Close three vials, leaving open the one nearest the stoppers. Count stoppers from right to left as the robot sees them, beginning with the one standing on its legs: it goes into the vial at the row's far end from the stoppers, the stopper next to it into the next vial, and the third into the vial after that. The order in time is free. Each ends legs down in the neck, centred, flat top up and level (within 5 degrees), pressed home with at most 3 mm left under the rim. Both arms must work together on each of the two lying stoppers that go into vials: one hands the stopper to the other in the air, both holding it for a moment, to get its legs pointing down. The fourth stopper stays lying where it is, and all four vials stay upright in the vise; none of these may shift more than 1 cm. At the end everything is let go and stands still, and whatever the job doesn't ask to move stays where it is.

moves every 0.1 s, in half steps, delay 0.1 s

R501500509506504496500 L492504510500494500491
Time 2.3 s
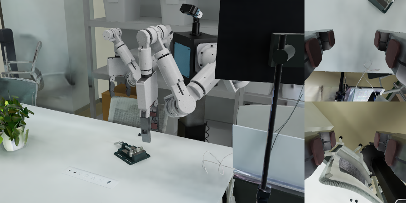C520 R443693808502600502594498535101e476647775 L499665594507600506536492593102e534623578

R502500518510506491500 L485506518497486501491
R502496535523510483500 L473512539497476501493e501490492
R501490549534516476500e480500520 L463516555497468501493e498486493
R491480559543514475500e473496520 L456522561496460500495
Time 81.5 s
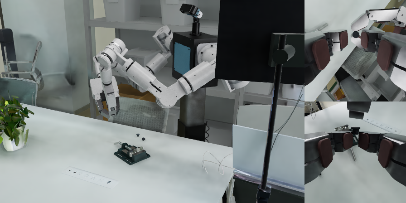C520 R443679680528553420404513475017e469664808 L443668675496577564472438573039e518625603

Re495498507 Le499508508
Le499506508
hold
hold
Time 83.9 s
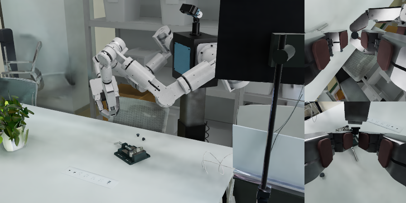C520 R444679680528553420404514475017e468663808 L443670677497580560472441576039e516625607

L499504502
L499504502
L499504502
L501502503
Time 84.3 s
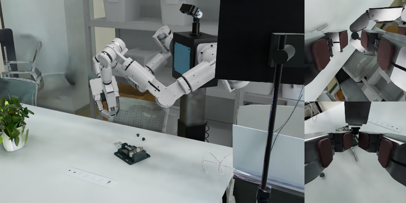C520 R444679680528553420404514475017e468663808 L443670677497580560472441576039e517625607

L500504504
L499504504
hold
L499504502
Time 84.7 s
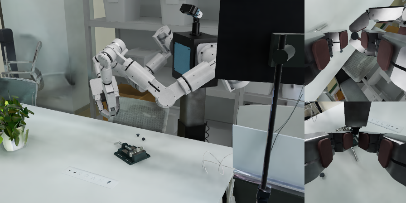C520 R444679680528553420404514475017e468663808 L443671678497580560472441576039e517626607

L500504504
L501504503
L499504502
L499504504
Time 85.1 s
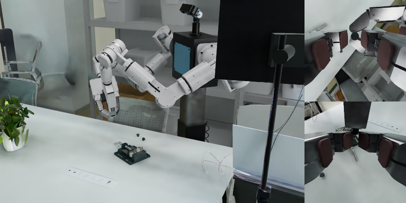C520 R444679680528553420404514475017e468663808 L443672678497580560472441576039e517626607

L500504504
L501504503
hold
hold
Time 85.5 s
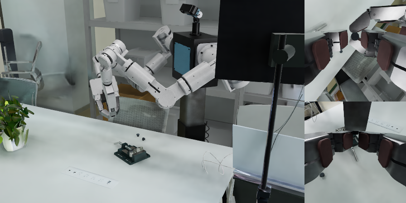C520 R444679680528553420404514475017e468663808 L443673679497580560472441576039e517627608

hold
hold
L499502502
L499502502500502500494
L500500500500502500494
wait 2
